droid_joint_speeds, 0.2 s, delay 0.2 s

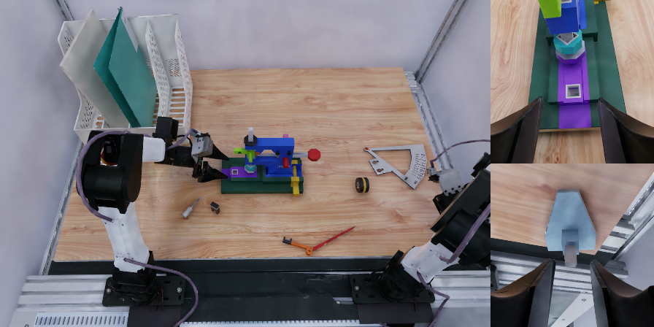R joints -47 85 51 -56 1 -65, 125 -488 53, -1 -1 -100, 31 -95 1, 34. L joints -6 109 54 -10 76 71, 329 111 62, -1 -97 -22, -99 3 -11, 50. Camera -200 51 920, 53 0 -85, -1 -100 -1

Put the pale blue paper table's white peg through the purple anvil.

[0.00, 0.02, -0.06, 0.09, 0.00, 0.00, 0.59, 0.00, 0.00, 0.00, 0.00, 0.00, 0.00, 0.40]
